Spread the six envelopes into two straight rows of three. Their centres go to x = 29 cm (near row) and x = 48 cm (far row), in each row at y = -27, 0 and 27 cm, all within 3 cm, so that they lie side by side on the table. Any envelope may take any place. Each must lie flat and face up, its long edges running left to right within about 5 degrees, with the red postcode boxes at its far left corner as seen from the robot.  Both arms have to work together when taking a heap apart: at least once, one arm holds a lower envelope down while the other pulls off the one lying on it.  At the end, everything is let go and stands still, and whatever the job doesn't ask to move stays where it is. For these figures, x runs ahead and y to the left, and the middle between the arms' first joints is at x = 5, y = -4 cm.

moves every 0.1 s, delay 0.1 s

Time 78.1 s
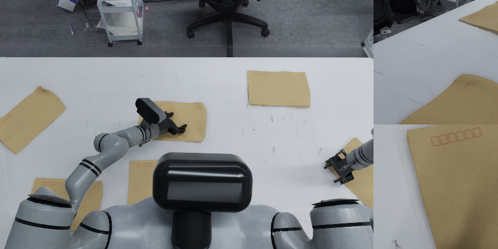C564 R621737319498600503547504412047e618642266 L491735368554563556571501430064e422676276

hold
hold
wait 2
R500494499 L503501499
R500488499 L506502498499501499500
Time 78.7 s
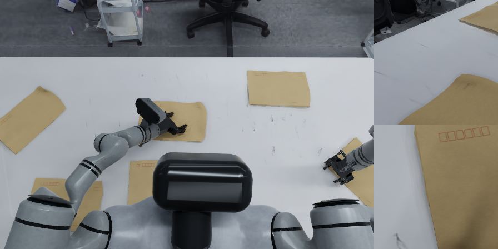C564 R621736319498600503549504413047e618642265 L491735368554563556571501430064e422676276

R501481501500505500500 L509502497e500499505
R501478502500510500500 L511501497e502500503
R502485503500514500500 L513501496499499500500
R502495503499517500500 L516502494
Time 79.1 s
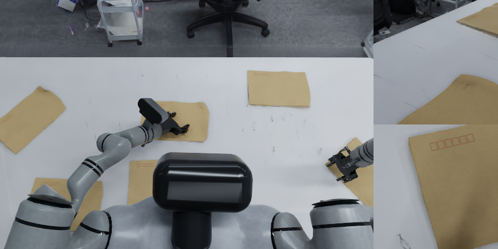C564 R621730319498600503540504408047e619639265 L494735368554563555571500430064e423676277

R501499503499518500500 L511502495
R500499504500518500500 L504502497e495497504
R500500503500510500500 L501496498e490495506
L500491498
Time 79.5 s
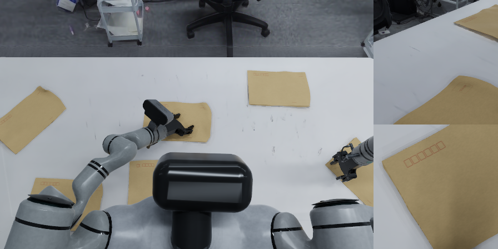C564 R622729320499600502515502401047e619639266 L497735367554564555572499431064e425677277

L500487500
L502485502
L501487503
L501489502e492495506
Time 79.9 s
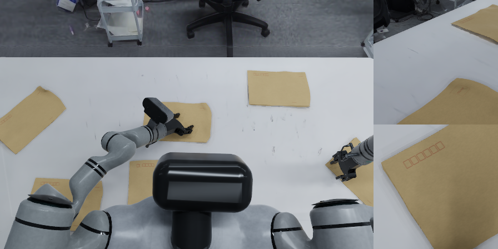C564 R622729320499600502515502401047e619639266 L497732366554565554571499430064e423676278

L501489503e491494507
L502488503
L503488502
L502491502
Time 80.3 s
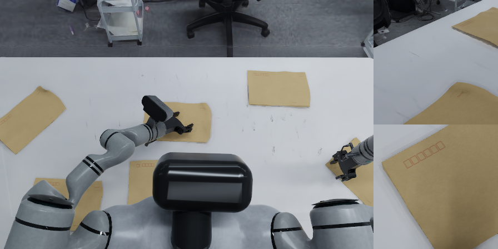C564 R622729320499600502515502401047e619639267 L497729366554565554572499430064e421674279

L502494503
L502495502
L503495502
L503495502
L502496502
L502496502
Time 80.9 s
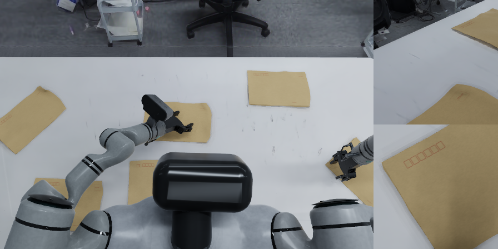C564 R622729320499600502515503401047e619639267 L497728366554564555572500430064e421674279

L502497501
L501498501
hold
hold
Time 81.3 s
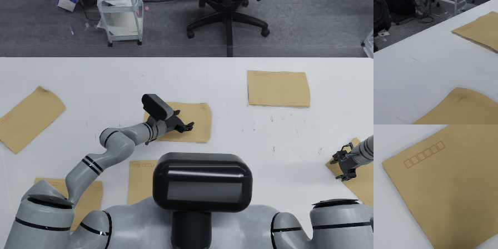C564 R622729320499600502515503401047e618640267 L498727366554564555572499430064e419674278

hold
R500509499 L494501490501502500500
R500518499 L488501480501504500500
R499518498 L481504471500506500500
R499512499 L479502469500507500500
R499508500 L480503473500506500500
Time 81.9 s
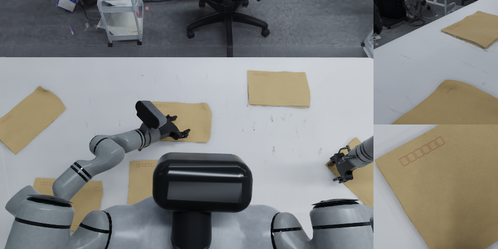C564 R622734320499600502515503401047e618642267 L494727358559562552566500425064e413671274

R499506500 L480502473500506500500
R499504500 L480502469500507500500
R500503500 L481502472500506500500
R500503499 L480502472499505500500
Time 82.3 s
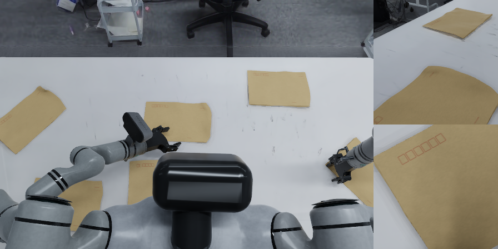C564 R622736320499600503515503401047e617643267 L487727347564561546558501419064e401663270

R500503499 L480501470500506499500
R500503499 L481502473499506499500
R500503499 L479503474498504499500
R500502499 L480502470499506499500
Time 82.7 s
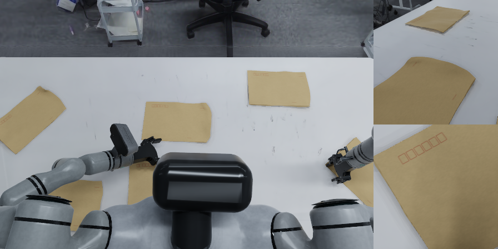C564 R622737321499600503515503401047e617644267 L479727335569560540548503412064e392655265

R500502498 L483503470498505499500
R500502498 L483502470498505499500
R500502498 L482501468499507499500
R500502498 L483502471498505499500
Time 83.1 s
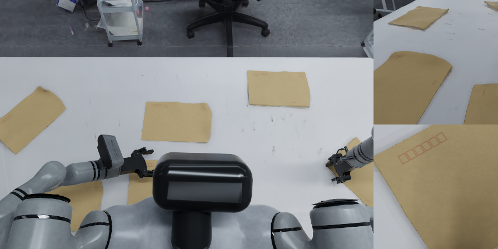C564 R622737321499600503515503401047e617644267 L471727323573560533539502408064e391653255

R500502498 L485504473498505499500
R500502498 L486507474499505499500
R500502498 L487507477499504499500
R500502498 L491505482499504499500
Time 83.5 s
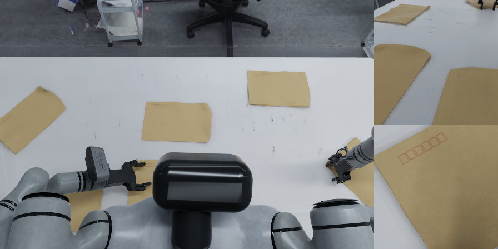C564 R622737321499600503515503401047e617644267 L465729313576559527533501405064e392653249

R500502498 L494503489
R500502498 L498506495
R500502498 L500509498
R500502498 L501507499
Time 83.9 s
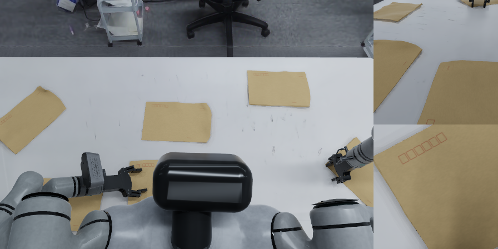C564 R622737321499600503515503401047e617644267 L463732311576559525531501405064e393653247

R500502498 L502505499
R500502498 L502507498
R500502498 L502508498
R500502498 L502506498
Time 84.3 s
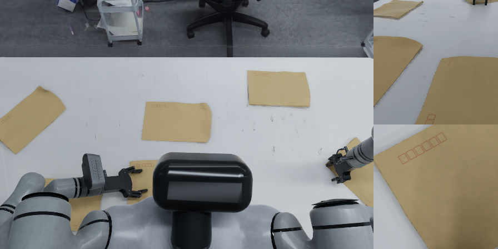C564 R622737321499600503515503401047e617644267 L463734311576559525531501405064e394655248

R500502498 L501505498
R500502498 L501505498
R500502498 L501504499
R500502498 L500504499
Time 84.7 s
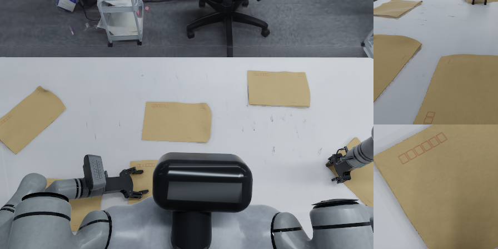C564 R622737321499600503515503401047e617644267 L464735311577558525531500405064e395656248

R500502498 L499504498
R500502498 L498504498
R500502498 L498504498
R500502498 L498504498
R500502498 L498504498
R500502498 L498504498
R500502498 L498504498
R500502498 L498504498
R500502498 L498504498
R500502498 L498504498
R500502498 L498504498
R500502498 L498504498
R501501498500497499500 L499503500
R501500499500493499500 L501502501
R503501499500487500500 L503502504500501501500
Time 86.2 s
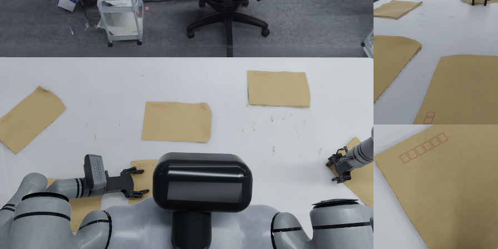C564 R622737321500600503519503402047e617644267 L465735312577558525531500405064e395657249

R504501500499483500500 L506502506500502501500
R504501501499483500500 L508503509500503500500
R504501501500483500500 L509503510
R504501501500484500500 L510503511500502501500
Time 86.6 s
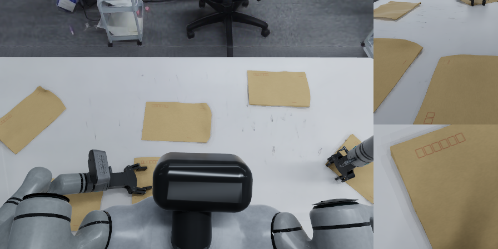C564 R624737322499600503545503411047e617643269 L468735316578558523528500404064e395658253

R504501501499483500500 L510503511500503501500
R504501502499483500500 L510503511500503501500
R504501502499483500500 L510503510
R503501502500483500500 L506503505
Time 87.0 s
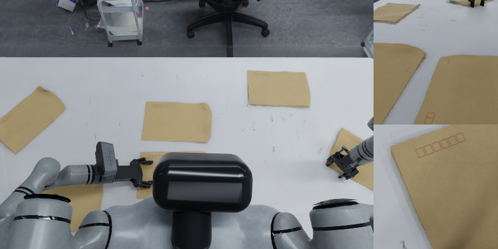C564 R625737323498600503564503423047e617642271 L472735320578558521526500403064e396660258

R503501502500483500500 L501503501
R503501502499483499500 L499497498
R502501503499483499500 L499492498
R502501503500483500500 L499482498
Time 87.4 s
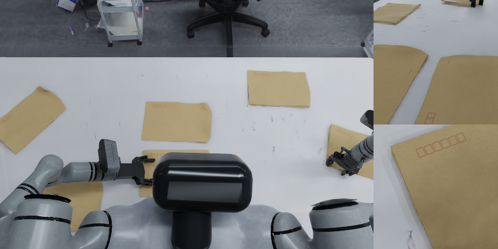C564 R626737325498600502584502445047e617641273 L473733321578559521526500403064e395659260

R501501503500484500500 L499478499
R501501501499491500500 L498485499
R500501502499490500500 L497496499
R500501503500485500500 L498501499
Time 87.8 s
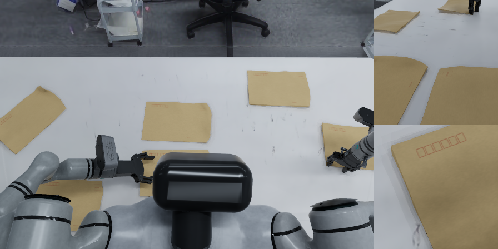C564 R627737326498600501591503460047e616641275 L473727321578559521525500403064e393656259

R499501502500490500500
hold
R499496499
R499491499
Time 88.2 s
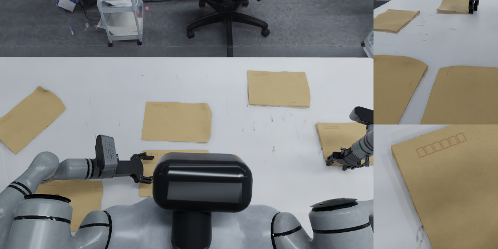C564 R627737327498600501595502470047e616640276 L473727321578559521525500403064e392655259

R500487499
R501487501
R501490500
R500491500
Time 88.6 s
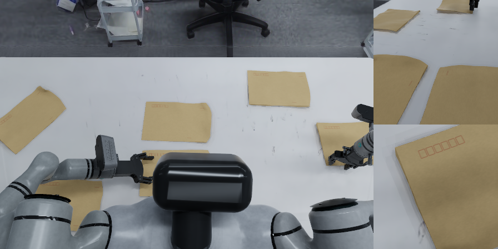C564 R627732326498600501595502470047e617638276 L473728321578559521526500403064e392655259

R500491500
R500491501
R500492501
R500495501
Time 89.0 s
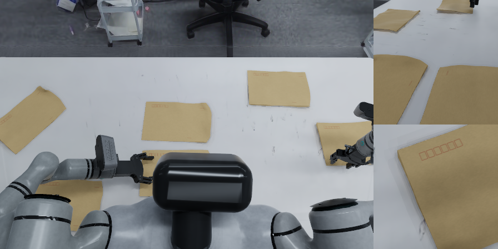C564 R627730326498600501595502470047e618637275 L473728321578559521526500403064e392655259

R500497501
hold
hold
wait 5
R508500511504497499518 L491499503500496500500
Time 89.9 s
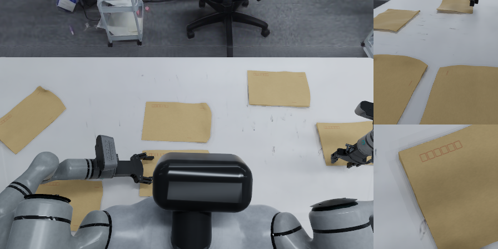C564 R627729326498600501595502470047e618637275 L473728321578559521526500403064e392655258

R515499521508495498518 L482499506500492500500
R520499525512493497512 L471499510500485501500
R521500523514491497500 L466499511500481501500
R514502511508495498500 L478500506500488500500
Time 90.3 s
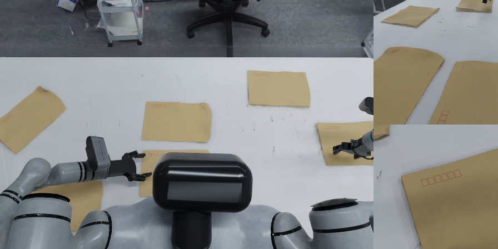C564 R634728336501599517598502482064e618637273 L463727324572560535543500410064e392654251

R510502511509496498500 L478500507500488500500
R511501519513492498500 L471499511500484500500
R509501511509495499500 L478500507500488500500
R506502510509495500500 L479500507500488500500
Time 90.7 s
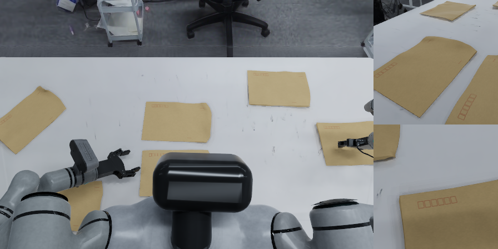C564 R638728341501596529599501490064e618639269 L454728327566560545556500417064e393652244

R506501517513492499500 L472498511500484500500
R505502510509496500500 L478500508500488500500
R501502508509496500500 L479500507500488500500
R500500514513492500500 L471499511500483500500
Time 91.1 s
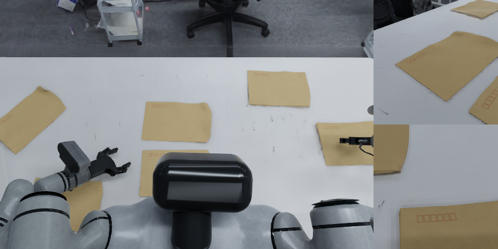C564 R640727347499591542600501500064e618642265 L445728330557560556570500429064e395652238

R500502508509495501500 L478499507500488501500
R498503506509496502500 L479499507500489501500
R496501510513492501500 L471499510500484500500
R498504505509497502500 L477500507500488501500
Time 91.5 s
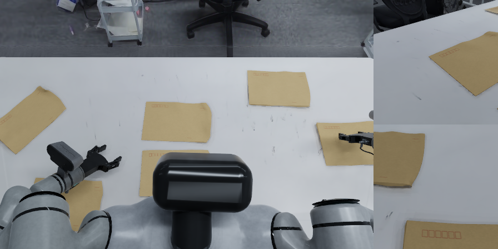C564 R639726352493581558599499514064e615648263 L433727334542561567585500447064e396650234

R494509503509497503500 L479499507500489501500
R491511506513492503500 L472499510500484500500e501497496
R492511502508496504500 L477500507500489501500e501499496
R494509502502500503500 L480500506501490501500
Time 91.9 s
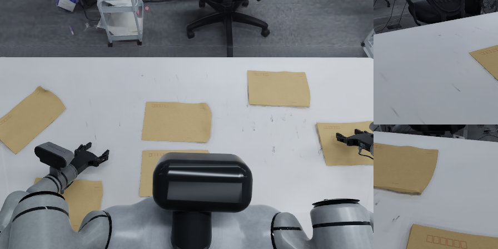C564 R638729353487573567598499520064e612653263 L425727337531561573592499462064e396649233

R498509502 L472499510500484500500
R499509499 L479499507500489501500e480481516
R499508500 L476495510501491504500
R501509500 L470498511500484500500
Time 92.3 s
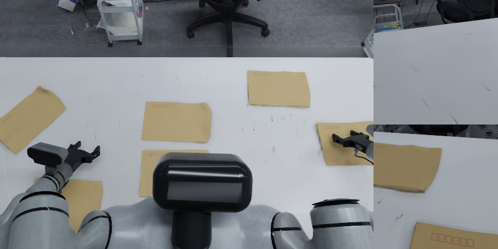C564 R637732354486572568598499521064e611655265 L416728340516562577598498481064e390643238

R500508500 L474496511501489502500
R499505500 L477496511501488501500
R499505500 L472500509499484500500
R499505499 L478498509500489500500
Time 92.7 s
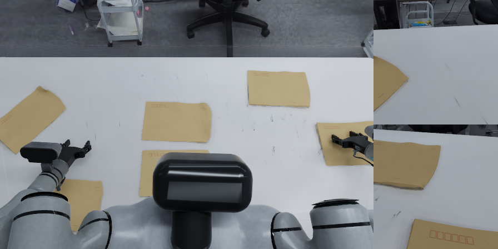C564 R637735354486572568598499520064e610655267 L403728344499562578600500502064e385639247

R499504500 L479498509500489500500
R499504500 L471500510500484500500
R499504499 L479498509500488500500
R499503498 L481499508500489500500
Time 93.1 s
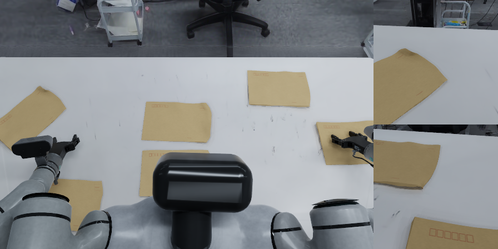C564 R637735355486572569598499520064e610655268 L394727347485562577598500519064e384639253

R499503497 L472500509500484500500
R499503497 L479499508500488500500
R499504497 L481499509500488500500
R499503498 L472500510500484500500
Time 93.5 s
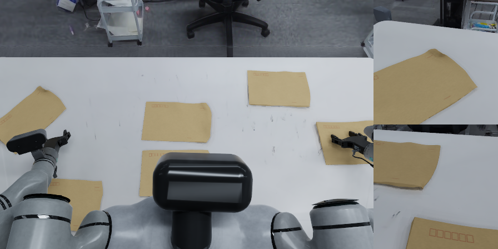C564 R637735355486571569598500520064e610656268 L385727349473563573594500534064e384641258

R499503498 L480499509500489500500
R500503498 L481499509500489499500
R500503498 L472500510500484499500
R499503498 L479498509500489500500
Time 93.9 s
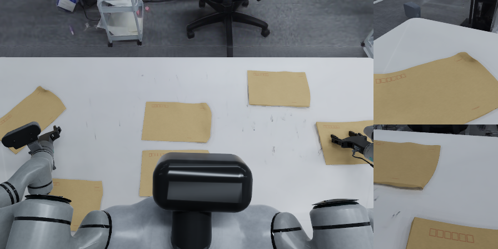C564 R637735355486571569598500520064e610656268 L375728352459563566585500552064e385642264

R499503497 L483499509500489500500
R499503497 L472500509500484500500
R500503497 L481498509500489500500
R500503497 L483499509500489499500
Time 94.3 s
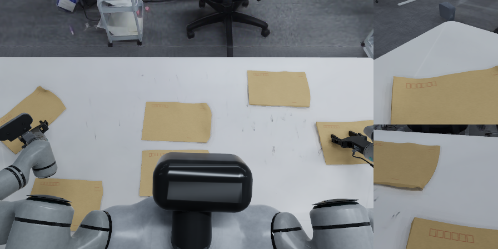C564 R637735355486571569598500520064e610656268 L365727356447563557574501567064e387645272

R500502497 L473501510500484499500
R500502497 L481499509500488500500
R500502497 L488503509500491499500
R500503497 L484507507500490499500
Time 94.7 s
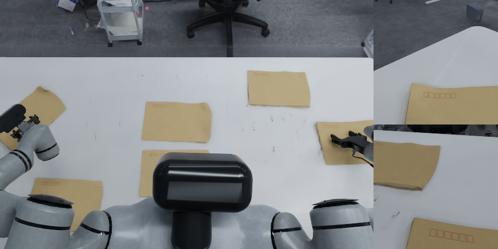C564 R637735355486571569598500520064e610656269 L355728359438564546560501580064e391647280

R500503497 L483506508500490499500
R500503497 L492506508500493499500
R500502497 L498507505501497499500
R500502497 L502510503
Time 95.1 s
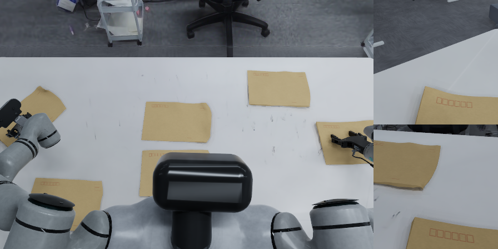C564 R637735355486571569598500520064e610656269 L350730361434564539551500586064e394649285

R500503497 L502508500
R500503497 L501507500
R500503498 L501507501
R500502498 L501507500
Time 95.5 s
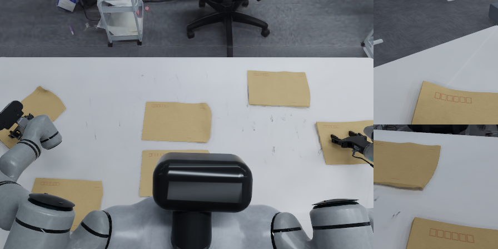C564 R637735355486571569598500520064e610656269 L349733361434564539551500586064e396651286

R500502497 L503506501
R500502497 L502506501
R500503497 L502505501
R500503497 L502504501
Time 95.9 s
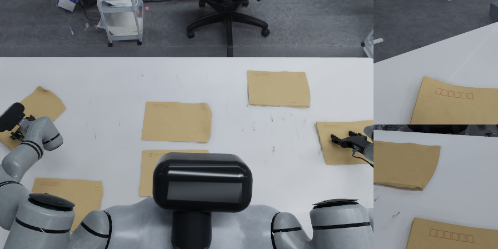C564 R637735355486571569598500520064e610656269 L349735361434564539551500586064e397652286

R500503497 L502502502
R500503498 L502502501
R500502498 L502502501
R500502497 L502501501
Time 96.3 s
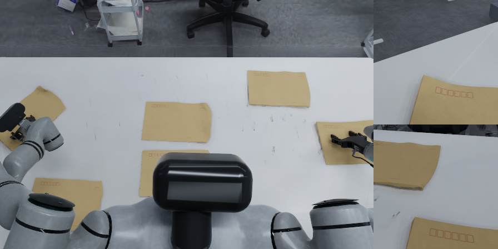C564 R637735355486571569598500520064e610656269 L349735361434564539551500586064e397653286

R500503497 L502501501
R500503497 L503501500
R500503497 L502501500
R500502497
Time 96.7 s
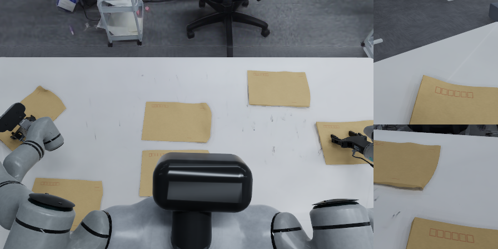C564 R637735355486571569598500520064e610656269 L350736361434564539551500586064e397653286

R500502498
R500503498
R500503498
R500502497
